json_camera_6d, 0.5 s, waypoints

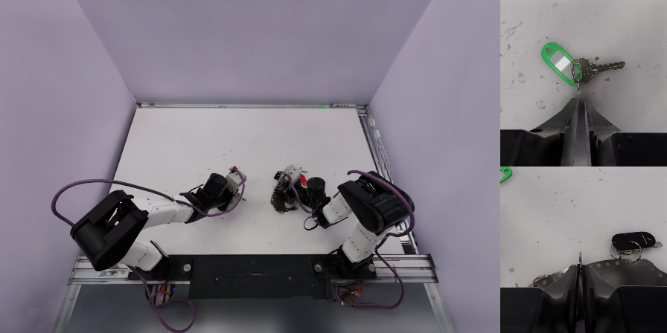R 110 88 919, -72 -33 61, 64 -65 40, 2. L -75 127 899, 47 -8 88, 74 58 -34, 10. Camera 854, 0 -52 -86
{"right": {"position": [0.110, 0.088, 0.919], "rotation": [-0.265, -0.681, -0.683, 0.643, -0.653, 0.401], "gripper": 0.002}, "left": {"position": [-0.075, 0.127, 0.899], "rotation": [0.479, -0.814, -0.328, 0.742, 0.575, -0.343], "gripper": 0.010}}

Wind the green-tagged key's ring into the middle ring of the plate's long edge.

{"right": {"position": [0.110, 0.088, 0.919], "rotation": [-0.264, -0.681, -0.683, 0.643, -0.652, 0.401], "gripper": 0.000}, "left": {"position": [-0.070, 0.122, 0.901], "rotation": [0.337, -0.763, -0.552, 0.742, 0.576, -0.343], "gripper": 0.011}}
